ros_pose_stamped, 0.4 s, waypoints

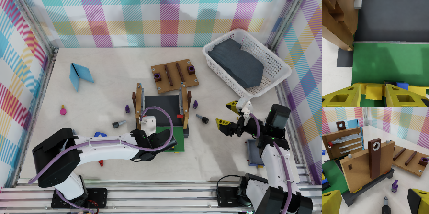R 259 -227 190, 59 78 -21, 80 -60 1, 69. L 214 52 74, 59 4 -80, 3 -100 -2, 26. Camera -159 -6 967, 50 1 -87, -1 -100 -1
right_pose: {position: {x: 0.2590, y: -0.2274, z: 0.1902}, orientation: {x: -0.695, y: -0.352, z: -0.563, w: 0.275}}
right_gripper: {position: 0.0687}
left_pose: {position: {x: 0.2139, y: 0.0519, z: 0.0742}, orientation: {x: -0.950, y: -0.010, z: -0.313, w: 0.015}}
left_gripper: {position: 0.0257}

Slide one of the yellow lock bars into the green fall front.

right_pose: {position: {x: 0.2591, y: -0.2271, z: 0.1907}, orientation: {x: -0.697, y: -0.348, z: -0.563, w: 0.277}}
right_gripper: {position: 0.0690}
left_pose: {position: {x: 0.2055, y: 0.0503, z: 0.1004}, orientation: {x: -0.951, y: -0.011, z: -0.310, w: 0.007}}
left_gripper: {position: 0.0274}
